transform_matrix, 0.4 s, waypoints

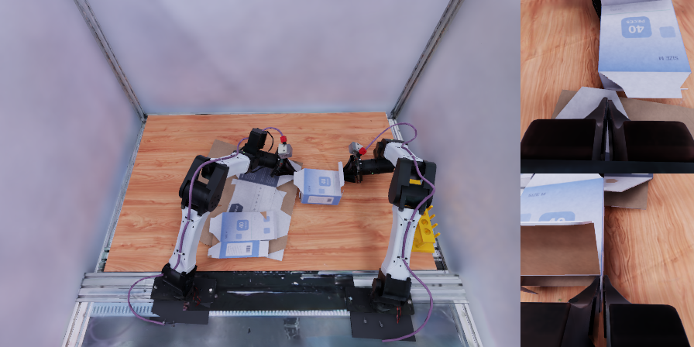R 433 -212 27, 1 96 -29, 99 -5 -13, 2. L 434 -42 49, -4 -96 -28, -100 4 0, 0. Camera -146 34 953, 53 5 -85, 6 -100 -2
right matrix: 0.141 0.990 0.009 0.433 0.284 -0.049 0.958 -0.212 0.948 -0.133 -0.288 0.027; gripper: 0.002
left matrix: -0.016 -0.999 -0.038 0.434 -0.281 0.041 -0.959 -0.042 0.960 -0.004 -0.282 0.049; gripper: 0.000

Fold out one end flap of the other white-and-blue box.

right matrix: 0.140 0.990 0.007 0.433 0.289 -0.047 0.956 -0.213 0.947 -0.132 -0.293 0.025; gripper: 0.000
left matrix: -0.008 -0.999 -0.037 0.443 -0.287 0.037 -0.957 -0.037 0.958 0.002 -0.288 0.024
